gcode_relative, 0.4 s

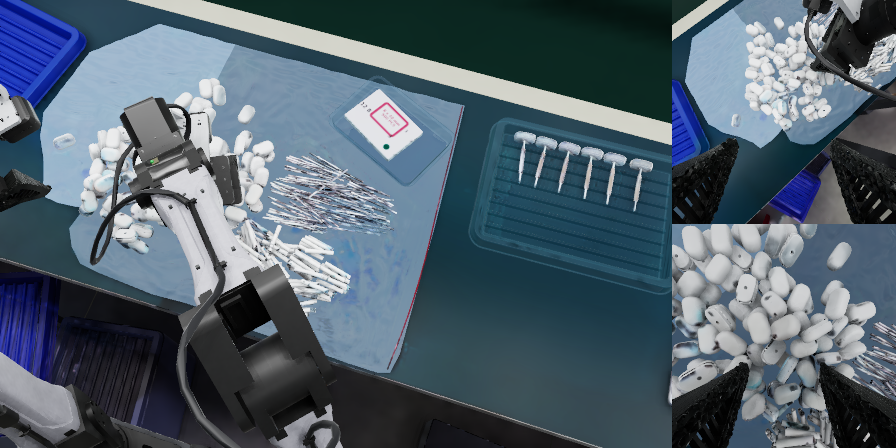R 380 184 50, 37 16 -92, 43 -90 2, 72. L 300 370 169, 38 -36 -85, -67 -74 1, 93. Camera 75 -115 890, 34 11 -93, 30 -95 0

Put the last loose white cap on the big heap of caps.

T1 G91 G1 X-36.0 Y-48.1 Z55.6 A1.6 B-2.6 C0.1 S93.8
T2 G91 G1 X0.0 Y0.0 Z0.0 A0.0 B0.0 C0.0 S94.0
